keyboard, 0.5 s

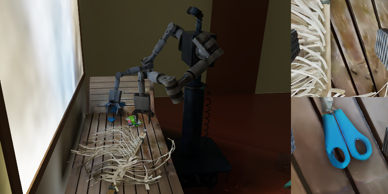R -273 850 1927, -15 91 -38, -94 -1 35, 78. L -14 710 1486, 4 99 17, 97 0 -24, 71. Camera 909, 0 34 94, 100 0 0

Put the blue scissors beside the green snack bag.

R> a5 f22 s8 k4 j1 L> x1
